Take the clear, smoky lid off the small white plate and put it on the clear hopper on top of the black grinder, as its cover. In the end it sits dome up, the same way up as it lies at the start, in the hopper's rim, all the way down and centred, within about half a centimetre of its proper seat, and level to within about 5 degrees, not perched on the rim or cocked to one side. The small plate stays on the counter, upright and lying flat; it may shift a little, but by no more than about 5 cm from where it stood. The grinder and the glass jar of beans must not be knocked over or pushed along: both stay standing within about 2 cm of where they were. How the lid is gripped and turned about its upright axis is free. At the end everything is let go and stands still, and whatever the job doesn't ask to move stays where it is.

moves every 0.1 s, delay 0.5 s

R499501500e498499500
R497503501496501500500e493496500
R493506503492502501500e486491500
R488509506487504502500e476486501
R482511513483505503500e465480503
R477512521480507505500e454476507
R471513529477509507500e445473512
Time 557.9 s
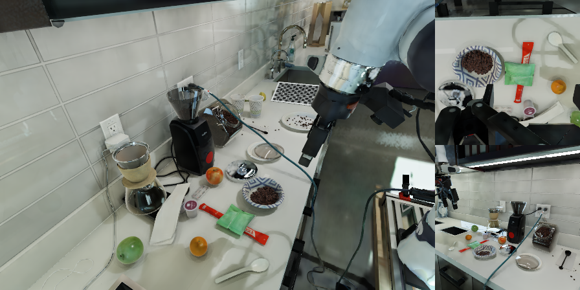C534 R548584355481598509449498414088e673506311

R467514539475512510500e438472519
R466516551475515512500e433472527
R466519565476518514500e430475535
R470522578478522516500e430479543
R476526591481525518500e431484551
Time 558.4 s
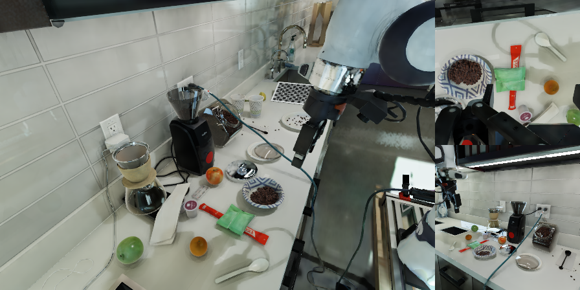C534 R544588356478597493443481420088e665502311

R485531603484529518500e436489558
R497537612487531517500e441495564
R510542617491533516500e448501568
R524547618494534514500e456507571
R537551615497535511500e464512570
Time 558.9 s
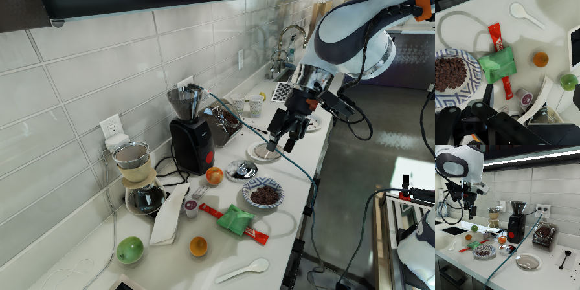C534 R534595375457586471434448446088e644494320

R548554608499534508500e472515568
R555554598500532506500e478518563
R559552585501529504500e485520558
R557548572502526502500e491520552
R551541558502522500500e495518543
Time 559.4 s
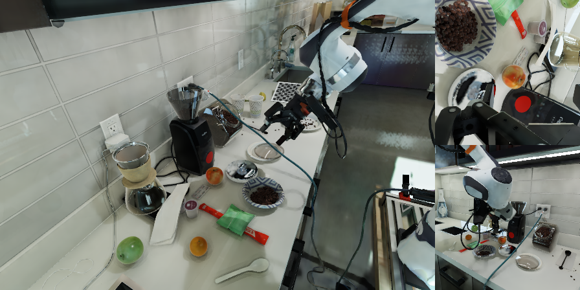C534 R538609414430569484432428485088e626493340

R541532544502517499500e497515533
R527521531502512499500e498511522
R514510520502507499500e499506512
R506503513502503500500
R503499509
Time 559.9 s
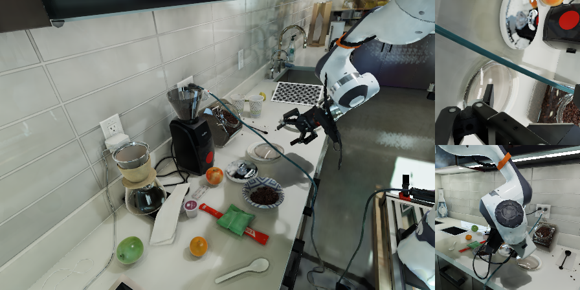C534 R560629446424564513437423513088e619498361

R502498507
R503498506
R503499506
R503499505
R502500503
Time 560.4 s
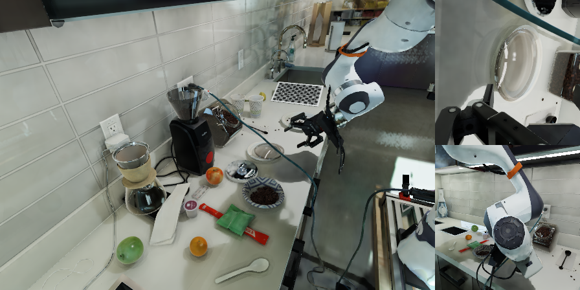C534 R568636454427565521439424521088e619502368

hold
hold
hold
hold
hold
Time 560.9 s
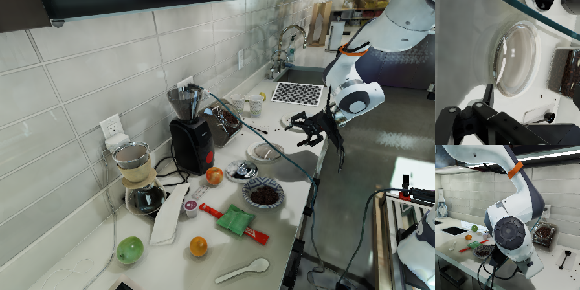C534 R569635455427564523439423520088e619502368

hold
hold
hold
R501510499501501503483
R501521498502502506483
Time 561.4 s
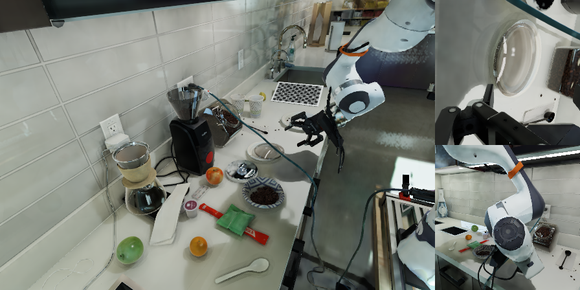C534 R569636455427564523439423520088e619502369

R502530495503502509468
R502536493503501511479
R503537492503501512465
R502533494503501511473
R501523496503500509483
R492512501504500512493
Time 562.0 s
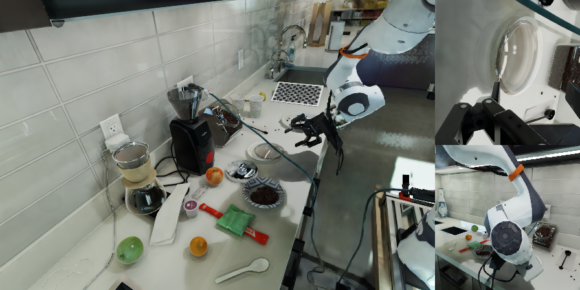C534 R569638456426562526441422520073e619503371

R486502505505499514500
R484498507505499515500
R486498506504499510500
R488499505502500506500
R488497504501500504500
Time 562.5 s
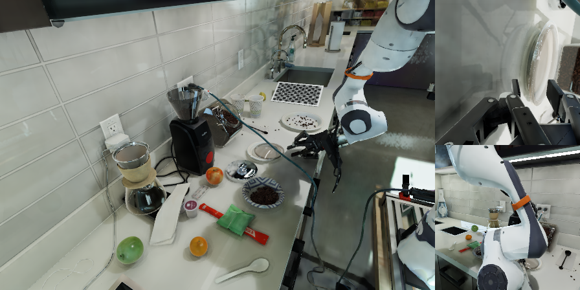C534 R571651453420552530451415518036e618511382

R488495503501499503500
R489496502
R490497502
R492498500
R494498499
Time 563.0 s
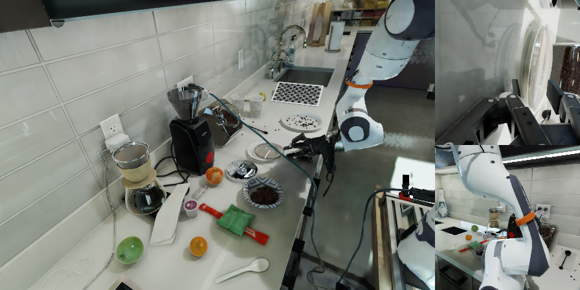C534 R567653455415542532461409515036e619516388

R496499498
R497499498
R497499498
R497499498
R497498498
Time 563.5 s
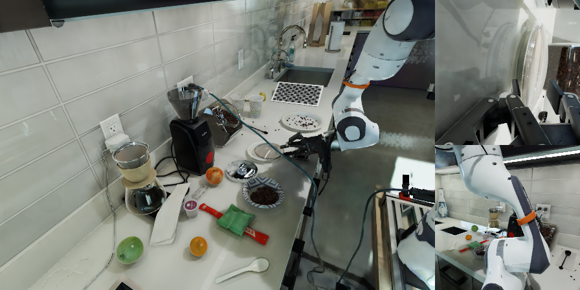C534 R564652457414540532462408514036e618516388

R498498498
R499499499
hold
hold
hold
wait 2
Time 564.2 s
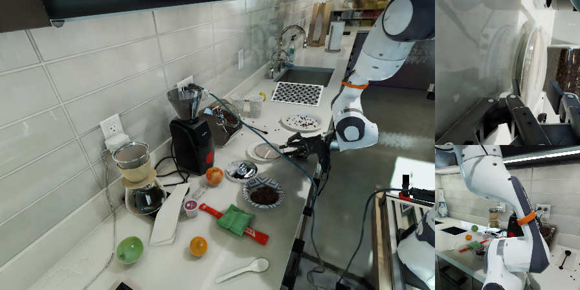C534 R562652456414540531463408514036e618517388

hold
hold
R500494499
R500488499
R499488500
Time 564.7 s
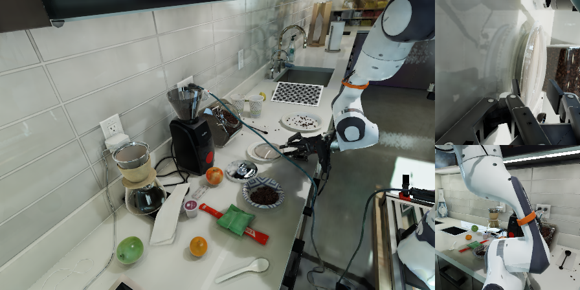C534 R563652456414539531463408513036e617517388

R499487500
R497489500
R495491500
R496492500
R496492500
R498492501498501500488
R499492502498501500488
R500491502499501500467
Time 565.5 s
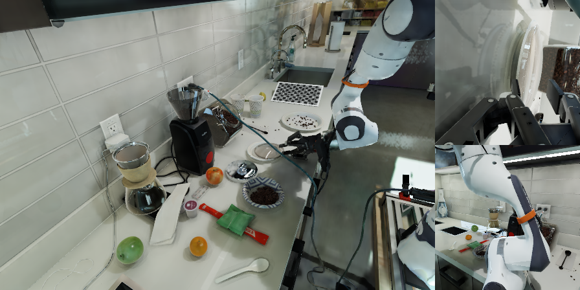C534 R562650457413539531463408512036e617516388

R500491501499501500476
R500491501499501501477
R500491501500501502486
R501484501501501506486
R503476502502501510487
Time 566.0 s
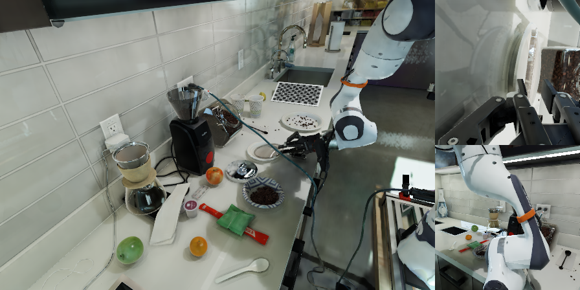C534 R561650457413539531463408512024e617516388

R509462513503501512490
R515451522504501513490
R515459518503501509490
R511471511501500505491
R505482502499499502492
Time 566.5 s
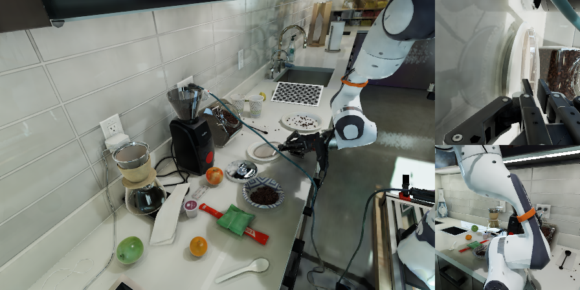C534 R560647457412535531467406511013e617516387

R500489497498498501492
R500492495498498501492
R500492495498498501492
R501492496
R501493498
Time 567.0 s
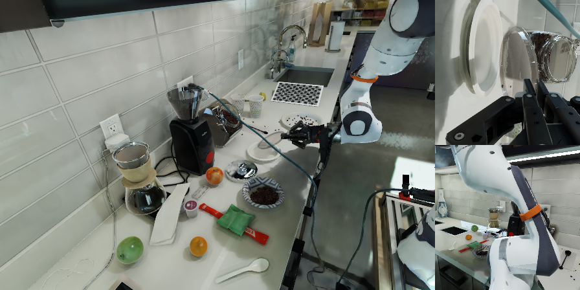C534 R563637464409523535478403507009e621515387

R501496498
R501499498
R500501497
R500502498
hold
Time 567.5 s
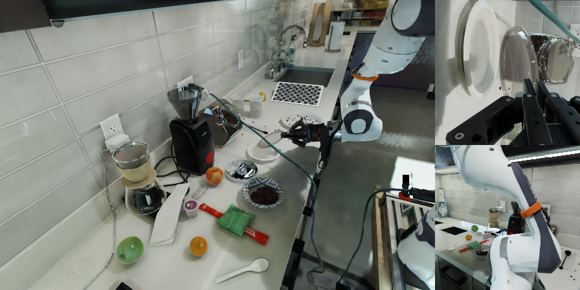C534 R563635463409523533479403508009e621514386

hold
hold
hold
R503476505
R505452509501499499492
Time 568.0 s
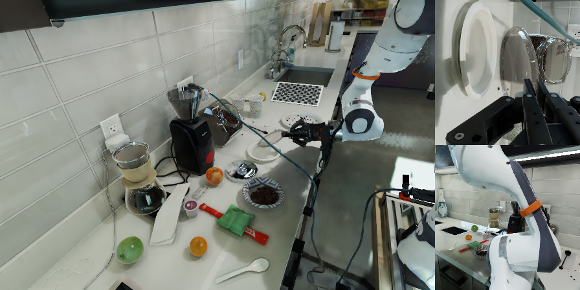C534 R563634463408522533479403509009e622513385

R505430511
R505418510500498498492
R501414506
R497416502498499498492
R489420497
R481424494498499498492
R471428490498498498492
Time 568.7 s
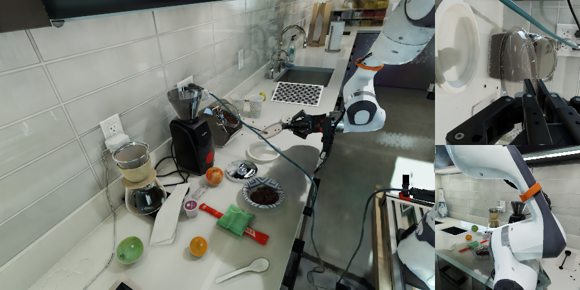C534 R564622466408521532480402507009e624508379

R465430488498498498492
R458435487
R453437487498499499492
R446443486498499499492
R441448487498498499492
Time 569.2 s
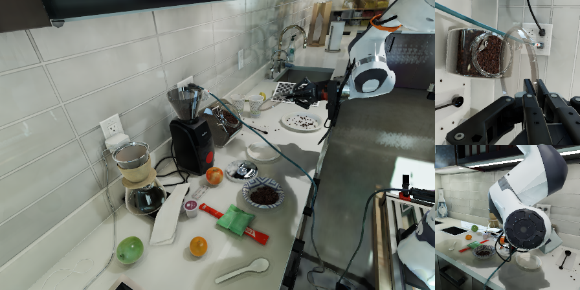C534 R561590468407522530479402506009e627497359

R444459489
R448469492
R452477494499499499492
R463484499
R461487499
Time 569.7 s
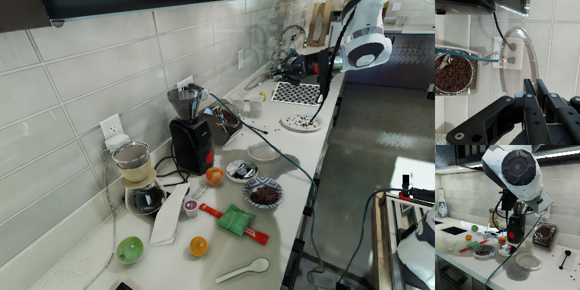C534 R545565462407523527478403506009e627493343

R458488499
R451487498
R456489500497501502492
R454492500497500502492
R452496502497500502492
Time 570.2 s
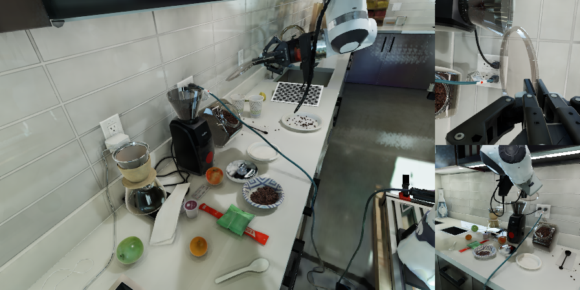C534 R528554456406525524475403504009e626492338

R447498502498501502492
R453499504498501502492
R450501503497501502492
R449503503497501503492
R446505502497501503492
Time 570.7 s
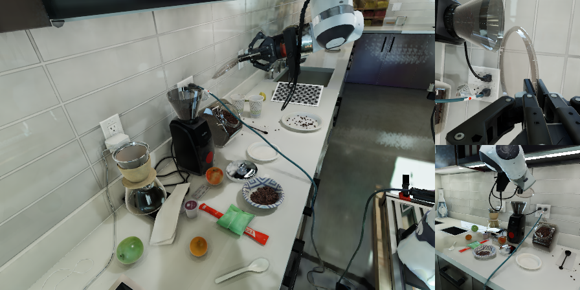C534 R515549451406526523474404504009e624492338

R451505503498500502492
R455507504
R460507506
R464508507
R467508507
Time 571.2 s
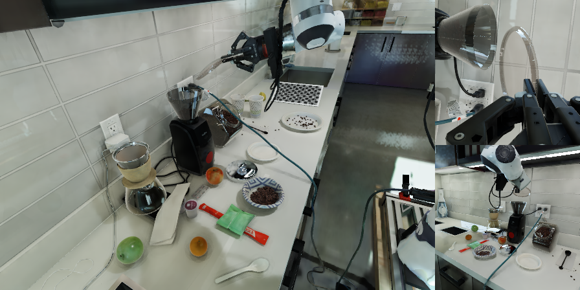C534 R501549448406526522474404504009e620493342

R470507507
R473507507
R476506507
R477506506
R478506506
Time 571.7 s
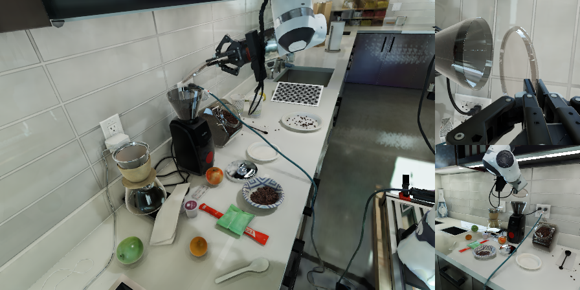C534 R489550445406527521474404506009e616495346

R478506505
R480506505
R483506506
R485505507
R487505507
